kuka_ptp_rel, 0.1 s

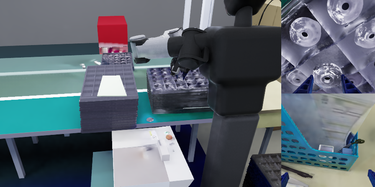R joints 1 -49 -14 -126 -50 61 -86, 444 -334 235, 79 19 -58, 26 -97 4, 103. L joints -56 64 -46 -129 68 86 -126, 340 147 198, 18 -10 -98, 61 79 3, 39. Camera -939 559 813, 87 -11 -48, -13 -99 0

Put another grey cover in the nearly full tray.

L: PTP_REL {A1 0.08, A2 -0.09, A3 -0.21, A4 0.06, A5 -0.20, A6 -0.05, A7 0.14}
L: GRIP(25.3)
